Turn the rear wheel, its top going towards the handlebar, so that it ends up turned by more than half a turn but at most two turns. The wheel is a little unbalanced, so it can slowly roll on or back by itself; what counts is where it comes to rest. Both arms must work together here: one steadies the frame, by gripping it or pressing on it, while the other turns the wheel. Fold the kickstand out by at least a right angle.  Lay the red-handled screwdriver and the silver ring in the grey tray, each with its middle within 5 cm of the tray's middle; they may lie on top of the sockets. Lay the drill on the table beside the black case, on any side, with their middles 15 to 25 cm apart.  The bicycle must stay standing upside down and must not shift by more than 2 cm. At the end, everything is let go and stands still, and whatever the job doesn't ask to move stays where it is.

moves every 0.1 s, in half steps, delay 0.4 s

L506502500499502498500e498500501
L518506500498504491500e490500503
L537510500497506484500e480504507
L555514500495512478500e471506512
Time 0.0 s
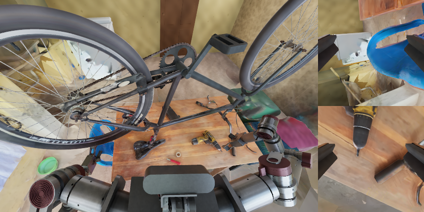C549 R625719350498596529576483563083e673675314 L392721347499540592500592460082e384666206

L572516499494516471500e462508517
L590514494491518465500e456508522
L602512487489524465500e450508527
L608508479485524458500e447508530
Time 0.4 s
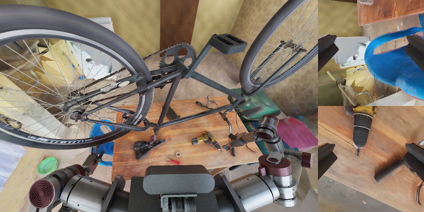C549 R625719350498596529576483563083e673675314 L398722348506542591505591458082e381666207

L612504468484524453500e445508534
L612498459481526453500e443506538
L607490453481528456500e435504547
L599482444478528456500e439500549
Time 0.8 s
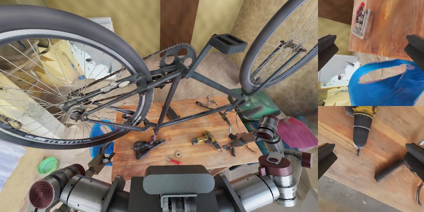C549 R625719350498596529576483563083e673675314 L418725346531543585521584450082e372668212

L587476442472524455500e442498549
L574474442475524458500e445496552
L561472442475522461500e449494551
L547470447472518464500e453490550
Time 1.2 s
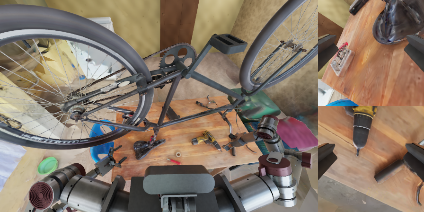C549 R625719350498596529576483563083e673675314 L444723335564536568538562431082e359669221

L532472454473516468500e456488550
L520476462473512471500e462488548
L514478470476510475500e467486544
L506482479476508478500e471488540
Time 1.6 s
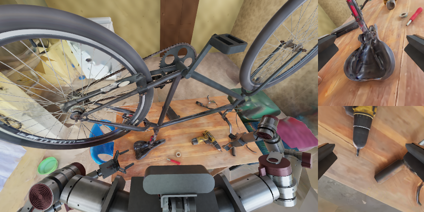C549 R625719350498596529576483563083e673675314 L457717325581526552541539417082e350669230

L500488484480506483500e477488535
L498492488485504489500e481488527
L499496493486502493500e486490520
L499500496492500497500e492492512
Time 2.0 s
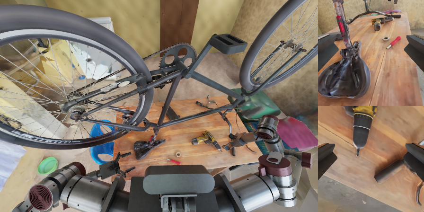C549 R625719350498596529576483563083e673675314 L462710318590516541539515409082e343667239

L499502496e497496505
L499504496
L500504497
L500504497
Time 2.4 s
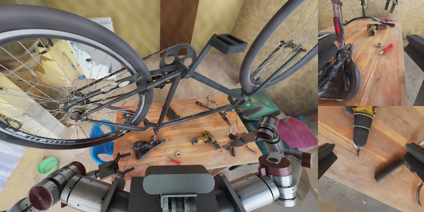C549 R625719350498596529576483563083e673675314 L461709317592512538538503407082e340665244

L500504497
hold
hold
hold
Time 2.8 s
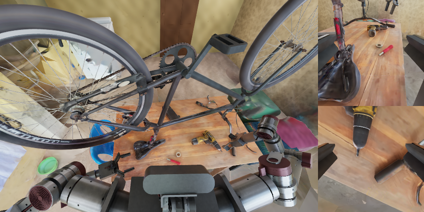C549 R625719350498596529576483563083e673675314 L461708317592511538538502407082e339665245

hold
hold
hold
hold
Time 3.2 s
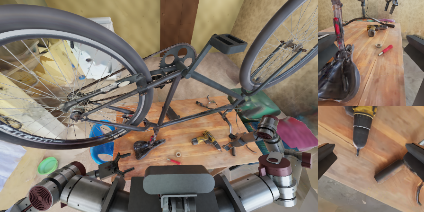C549 R625719350498596529576483563083e673675314 L461708316592512538538502407082e339665245

hold
hold
hold
hold
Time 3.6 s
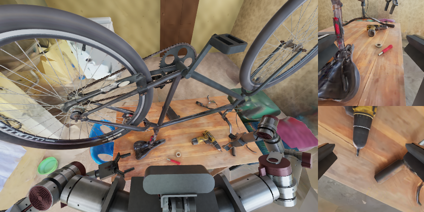C549 R625719350498596529576483563083e673675314 L461708316592512538538502407082e339665245

hold
hold
hold
hold
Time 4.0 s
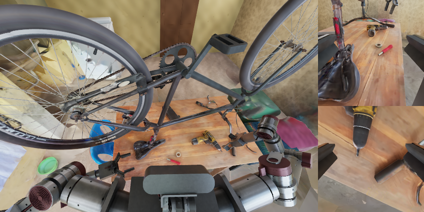C549 R625719350498596529576483563083e673675314 L461708316592512538538502407082e339665245

hold
hold
hold
hold
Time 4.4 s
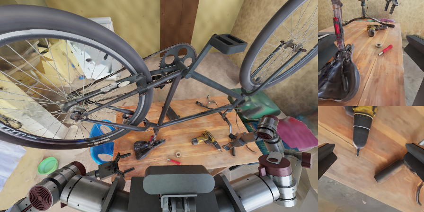C549 R625719350498596529576483563083e673675314 L461708316592512538538502407082e339665245

hold
hold
hold
hold
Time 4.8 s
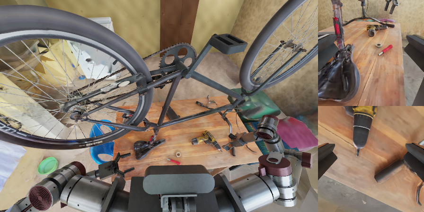C549 R625719350498596529576483563083e673675314 L461708316592512538538502407082e339665245

hold
hold
hold
hold
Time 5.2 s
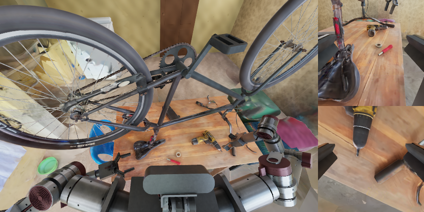C549 R625719350498596529576483563083e673675314 L461708316592512538538502407082e339665245

hold
hold
hold
hold
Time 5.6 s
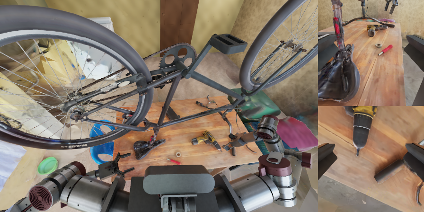C549 R625719350498596529576483563083e673675314 L461708316592512538538502407082e339665245

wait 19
L503504500e501504502
L509514508497498500500e507518505
L521526519493496501500e512536508
L535534525490496501500e520552514
L550540531487496500500e528568521
L562544536486496502500e537578531
L576544537486498502500e546586542
L591542536484500503500e555590555
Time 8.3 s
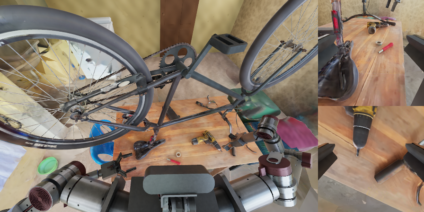C549 R625719350498596529576483563083e673675314 L465713318591514538539498408082e341670247

L604536535485502505500e563588570
L613530530488506505500e571582584
L617522523491508508500e579574596
L616516519492508512500e585560603
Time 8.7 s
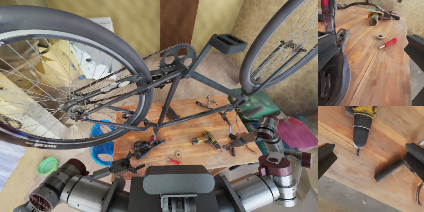C549 R625719350498596529576483563083e673675314 L478724325590521538541486410082e349685254

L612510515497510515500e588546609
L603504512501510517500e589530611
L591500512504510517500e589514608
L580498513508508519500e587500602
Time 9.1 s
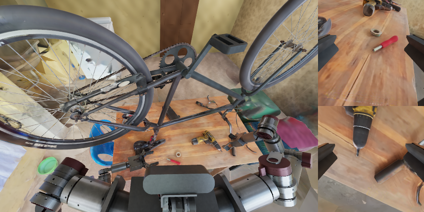C549 R625719350498596529576483563083e673675314 L504733330589533531539478411082e367702274

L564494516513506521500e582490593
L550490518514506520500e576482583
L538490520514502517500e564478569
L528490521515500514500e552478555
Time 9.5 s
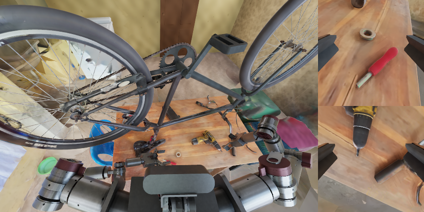C549 R625719350498596529576483563083e673675314 L521736331586544526536483408082e382707293

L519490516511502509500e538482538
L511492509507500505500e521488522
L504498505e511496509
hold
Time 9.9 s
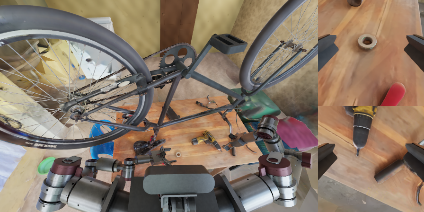C549 R625719350498596529576483563083e673675314 L531736334580554528536495407082e397704308

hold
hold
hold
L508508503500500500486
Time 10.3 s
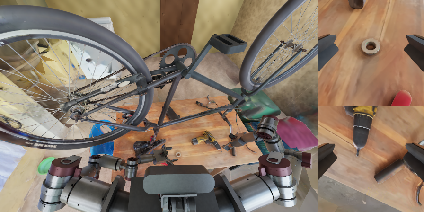C549 R625719350498596529576483563083e673675314 L532735335578555530536500407082e401702313

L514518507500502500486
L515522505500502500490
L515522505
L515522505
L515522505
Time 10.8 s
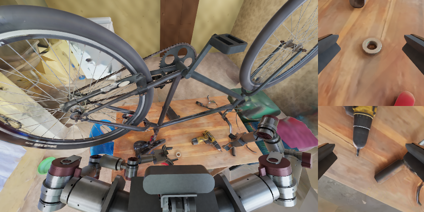C549 R625719350498596529576483563083e673675314 L533736336578555530536500407074e402702313

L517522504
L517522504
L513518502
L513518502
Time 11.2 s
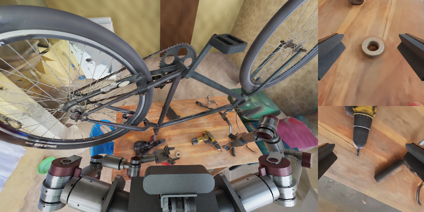C549 R625719350498596529576483563083e673675314 L536741338578555530536501407068e403702313

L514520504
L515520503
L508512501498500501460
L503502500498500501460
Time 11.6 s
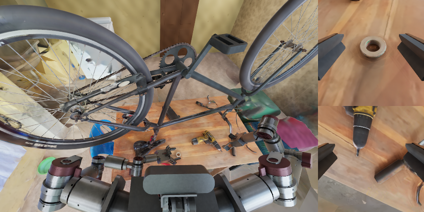C549 R625719350498596529576483563083e673675314 L539745339578555530536501407068e406703312

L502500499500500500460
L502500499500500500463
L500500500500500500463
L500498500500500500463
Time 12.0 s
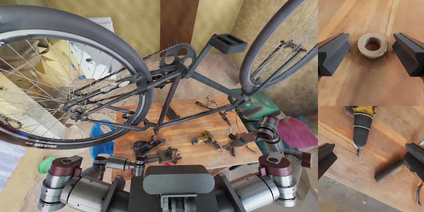C549 R625719350498596529576483563083e673675314 L541749340577556530536500407047e408703311

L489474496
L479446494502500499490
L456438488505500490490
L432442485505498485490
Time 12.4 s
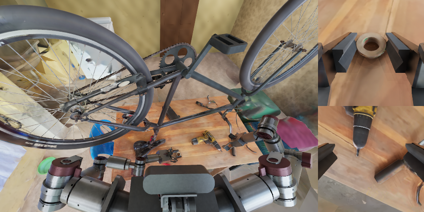C549 R625719350498596529576483563083e673675314 L542749340577556530536500407038e408703311

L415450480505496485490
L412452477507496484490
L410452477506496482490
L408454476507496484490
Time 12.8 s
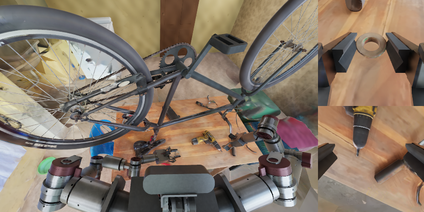C549 R625719350498596529576483563083e673675314 L536737337580551531535501406038e400703310

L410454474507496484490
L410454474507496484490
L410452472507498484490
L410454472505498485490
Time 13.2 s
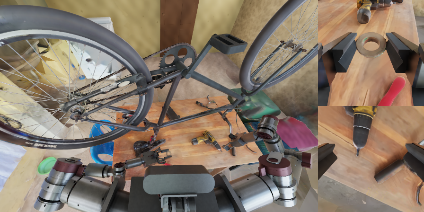C549 R625719350498596529576483563083e673675314 L518724333586537535538501407038e379704297

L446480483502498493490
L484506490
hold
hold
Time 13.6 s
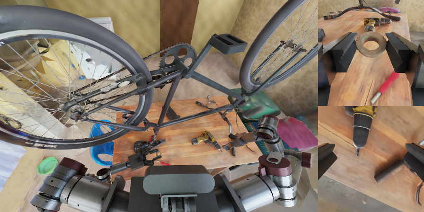C549 R625719350498596529576483563083e673675314 L500711328589522539540501408037e360699277

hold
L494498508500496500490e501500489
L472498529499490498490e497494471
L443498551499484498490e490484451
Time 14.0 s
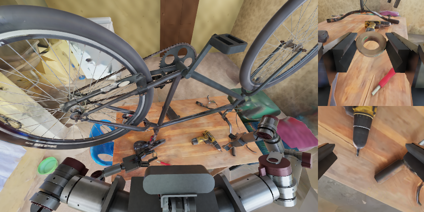C549 R625719350498596529576483563083e673675314 L495710326590521539540501408037e355695267

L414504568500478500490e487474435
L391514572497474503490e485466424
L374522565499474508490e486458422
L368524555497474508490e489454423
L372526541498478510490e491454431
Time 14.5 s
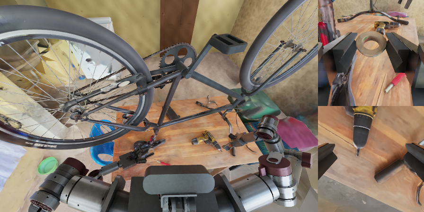C549 R625719350498596529576483563083e673675314 L486709335586520547548501412037e354693261

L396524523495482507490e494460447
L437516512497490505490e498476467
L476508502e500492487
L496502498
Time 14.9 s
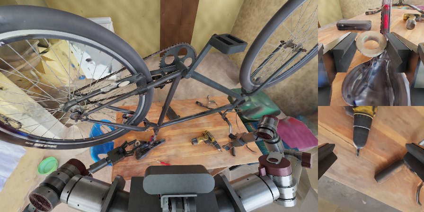C549 R625719350498596529576483563083e673675314 L457713349573525563564505424037e351684245

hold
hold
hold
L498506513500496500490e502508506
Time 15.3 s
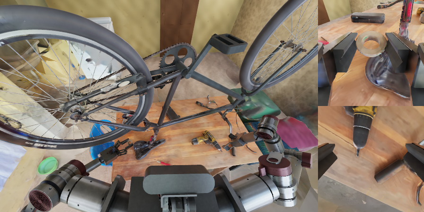C549 R625719350498596529576483563083e673675314 L449716351570528566568505427037e350680240

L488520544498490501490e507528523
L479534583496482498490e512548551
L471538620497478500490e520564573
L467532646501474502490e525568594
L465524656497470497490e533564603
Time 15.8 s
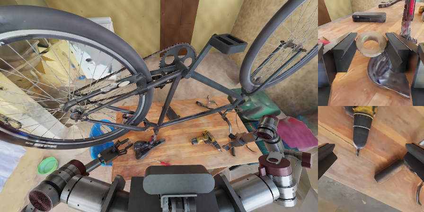C549 R625719350498596529576483563083e673675314 L448717353568528568569505428037e351682241

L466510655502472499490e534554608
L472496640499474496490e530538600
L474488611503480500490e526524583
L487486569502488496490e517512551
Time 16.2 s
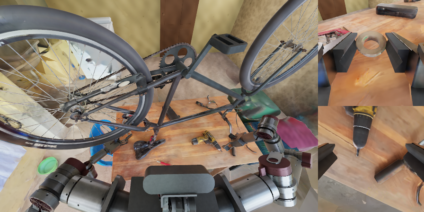C549 R625719350498596529576483563083e673675314 L440727378554531578581502442037e355693256

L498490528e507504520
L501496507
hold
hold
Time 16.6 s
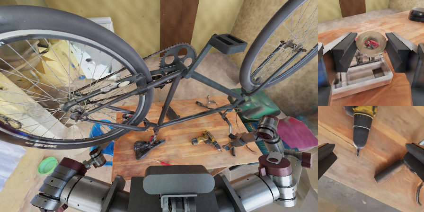C549 R625719350498596529576483563083e673675314 L434727404541531586590500457037e361701274

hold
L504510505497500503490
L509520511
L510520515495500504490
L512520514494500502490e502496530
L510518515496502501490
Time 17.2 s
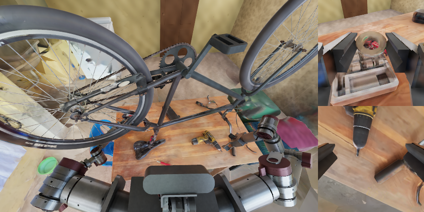C549 R625719350498596529576483563083e673675314 L435728406540531586591500458037e361701277

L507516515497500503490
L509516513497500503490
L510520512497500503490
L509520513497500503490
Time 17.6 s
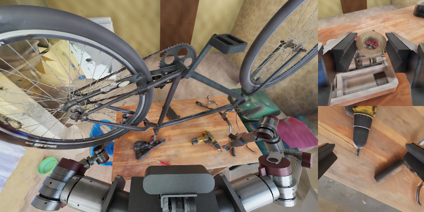C549 R625719350498596529576483563083e673675314 L437732408540535585591500458037e362701281

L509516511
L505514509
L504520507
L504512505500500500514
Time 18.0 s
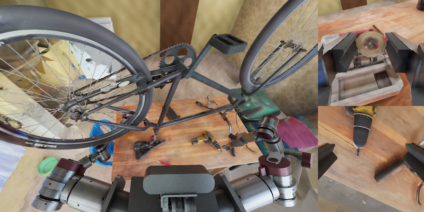C549 R625719350498596529576483563083e673675314 L438736411539538584590501457037e363701285

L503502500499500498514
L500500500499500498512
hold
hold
